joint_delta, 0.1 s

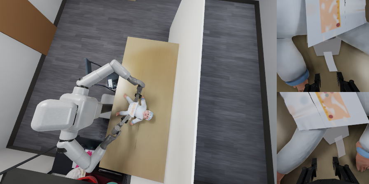R joints 45 47 -78 -111 62 55 -9, 344 -64 86, 22 35 -91, 85 -52 0, 31. L joints -85 45 121 -70 -39 -2 -53, 446 219 86, -6 -43 -90, -99 14 0, 32. Camera 474 131 1166, -3 15 -99, 99 16 0

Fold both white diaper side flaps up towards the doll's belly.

R511495490515483493525501 L503502500491498511512499
